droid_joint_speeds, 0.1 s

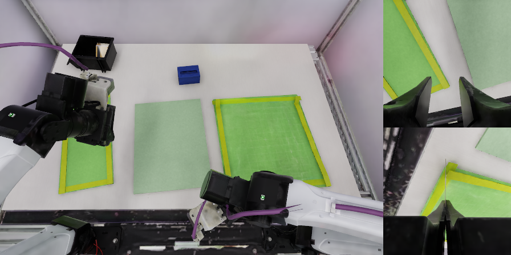R joints 70 74 51 -57 5 -50, 111 -118 85, 14 12 -98, 85 49 18, 0. L joints -16 68 63 -54 -1 -1, 258 237 170, 50 -12 -86, -25 -97 0, 35. Camera 3 8 709, 45 -1 -89, -1 -100 1

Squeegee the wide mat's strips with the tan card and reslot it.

[0.00, -0.02, 0.42, -0.43, -0.01, 0.01, 1.00, 0.00, 0.00, 0.00, 0.00, 0.00, 0.00, 0.57]
